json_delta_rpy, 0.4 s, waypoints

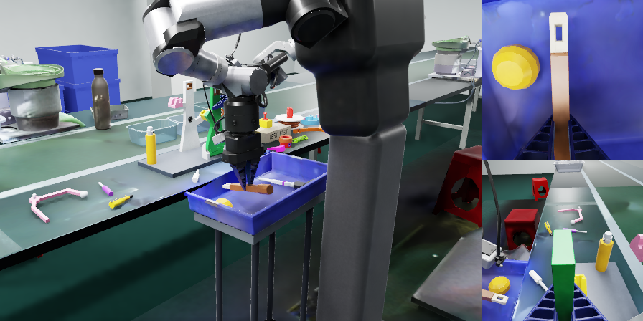R 405 77 178, -2 97 -25, 100 2 0, 12. L 170 182 16, -2 -4 -100, -13 -99 5, 16. Camera -569 1004 473, 64 -69 -33, -73 -68 1

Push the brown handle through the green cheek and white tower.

{"right": {"position": {"x": -0.1, "y": 0.0, "z": 0.0}, "rotation": {"roll": 0.0, "pitch": -0.1, "yaw": 0.0}, "grip": 0.00}, "left": {"position": {"x": 15.4, "y": -50.1, "z": 103.2}, "rotation": {"roll": -9.0, "pitch": 11.2, "yaw": -0.8}, "grip": 0.00}}
